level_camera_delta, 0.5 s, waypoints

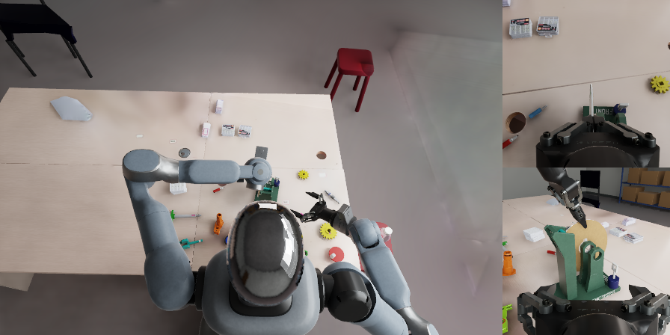R 206 1099 507, -68 42 60, 66 0 75, 103. L 55 1072 620, 9 88 47, 98 0 -18, 3. Camera 1247, 1 85 52, 100 -1 0

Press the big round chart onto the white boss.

R500500500500500500500 L502500499500500500497
